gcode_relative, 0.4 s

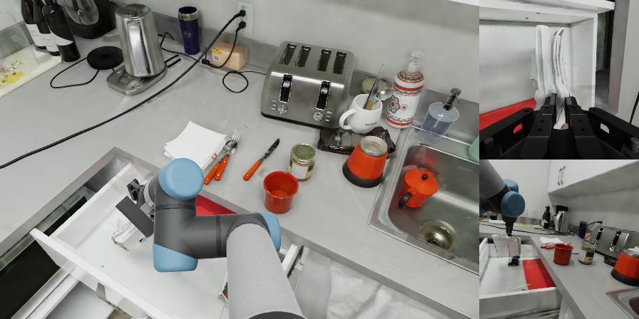R 673 92 70, 46 36 -81, 62 51 59, 10. Camera 153 6 754, 65 -20 -73, -29 -96 1

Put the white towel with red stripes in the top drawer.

G91 G1 X9.4 Y9.2 Z-7.3 A0.3 B0.5 C2.8 S0.4
